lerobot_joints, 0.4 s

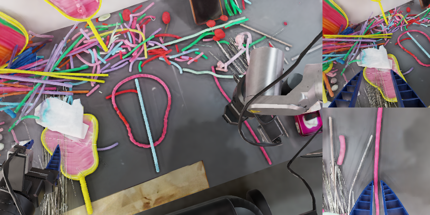R joints -55 -52 83 -95 116 -61 -45, 282 -209 15, -10 -3 -99, -28 96 0, 14. L joints 18 18 19 -119 -120 -62 -40, 339 279 143, 67 -38 -64, -49 -87 1, 57. Camera 211 37 1002, 15 -5 -99, -32 -95 0
{"right_j1.pos": -54.7, "right_j2.pos": -52.3, "right_j3.pos": 83.1, "right_j4.pos": -94.8, "right_j5.pos": 116.3, "right_j6.pos": -61.1, "right_j7.pos": -44.7, "right_grip.pos": 14, "left_j1.pos": 18.2, "left_j2.pos": 18.5, "left_j3.pos": 19.0, "left_j4.pos": -118.5, "left_j5.pos": -120.0, "left_j6.pos": -61.6, "left_j7.pos": -40.3, "left_grip.pos": 56}

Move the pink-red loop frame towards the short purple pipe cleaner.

{"right_j1.pos": -59.5, "right_j2.pos": -60.8, "right_j3.pos": 79.8, "right_j4.pos": -106.4, "right_j5.pos": 111.0, "right_j6.pos": -67.3, "right_j7.pos": -43.1, "right_grip.pos": 56, "left_j1.pos": -3.0, "left_j2.pos": 36.2, "left_j3.pos": 3.9, "left_j4.pos": -105.1, "left_j5.pos": -114.1, "left_j6.pos": -79.4, "left_j7.pos": -29.3, "left_grip.pos": 28}
